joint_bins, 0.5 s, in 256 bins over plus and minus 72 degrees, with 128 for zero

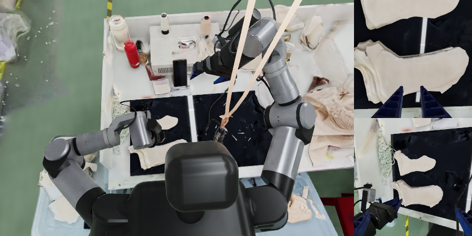R joints -92 -50 26 -70 -94 106 -44, 462 -100 421, 17 47 -86, 3 -88 -48, 103. L joints -63 57 -55 -125 66 88 5, 331 112 150, 22 -10 -97, 8 -99 12, 23. Camera -27 24 1214, 40 -2 -92, -8 -100 -2

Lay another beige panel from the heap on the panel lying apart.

128 128 128 128 128 128 128 255 123 88 114 153 107 127 116 56
